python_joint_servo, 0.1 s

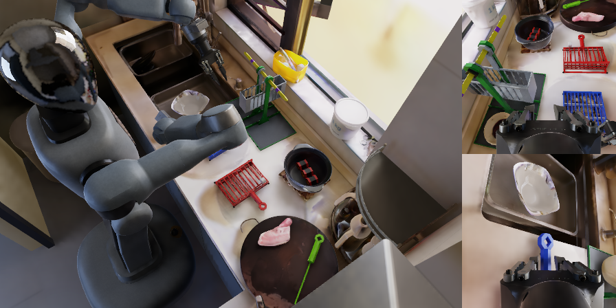R joints 32 92 -101 106 82 -36 48, 426 166 230, 61 36 -71, 74 5 67, 27. L joints 117 37 -81 -90 -64 17 52, 539 146 456, 18 -59 -79, -98 -14 -11, 34. Camera 57 -670 1413, 29 45 -84, 84 -54 0
right.servo_j([0.564, 1.601, -1.759, 1.844, 1.438, -0.636, 0.835])
right.gripper.move(0.027)
left.servo_j([2.050, 0.641, -1.415, -1.573, -1.118, 0.298, 0.899])
left.gripper.move(0.034)

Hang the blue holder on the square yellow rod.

right.servo_j([0.561, 1.601, -1.759, 1.844, 1.436, -0.636, 0.839])
right.gripper.move(0.000)
